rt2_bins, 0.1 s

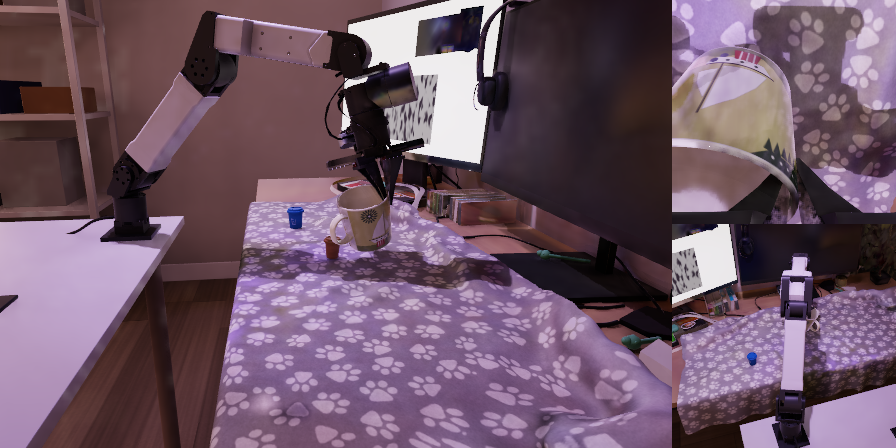R 473 -213 126, 22 -18 -96, 97 9 20, 5. Camera 279 -948 295, 14 95 -27, 99 -14 0

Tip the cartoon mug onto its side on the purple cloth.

0 121 124 130 136 122 116 255
